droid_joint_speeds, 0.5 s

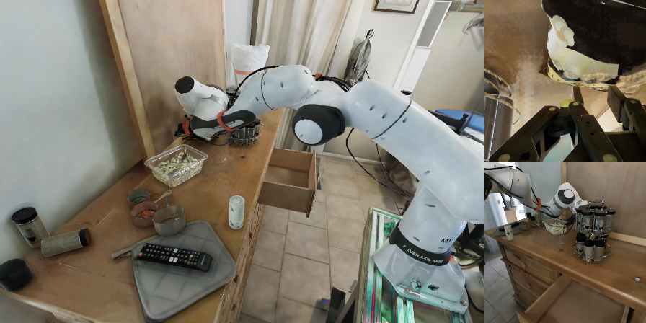R joints 1 64 -15 -49 -30 127 83, 849 -220 46, 23 -61 -76, 94 33 2, 31. Camera 238 597 515, 38 -76 -54, -88 -48 5

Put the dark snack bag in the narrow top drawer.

[-0.02, -0.09, 0.11, -0.07, 0.10, -0.09, -0.06, 0.64]
